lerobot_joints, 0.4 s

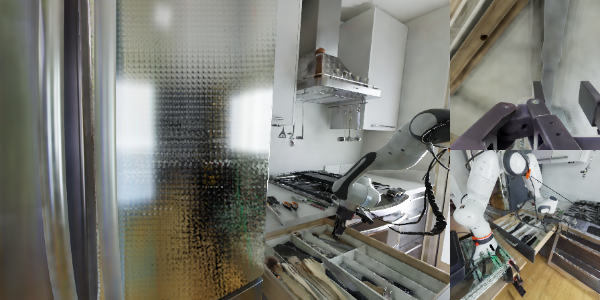R joints -32 33 15 -118 17 157 -79, 596 -151 -93, 18 19 -96, -68 73 2, 36. Camera -46 730 429, 93 -35 -9, -35 -94 3
{"j1.pos": -31.6, "j2.pos": 33.4, "j3.pos": 15.2, "j4.pos": -118.1, "j5.pos": 17.1, "j6.pos": 157.0, "j7.pos": -78.8, "grip.pos": 41}

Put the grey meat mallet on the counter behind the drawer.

{"j1.pos": -32.7, "j2.pos": 35.9, "j3.pos": 16.9, "j4.pos": -117.1, "j5.pos": 18.2, "j6.pos": 159.8, "j7.pos": -80.5, "grip.pos": 41}
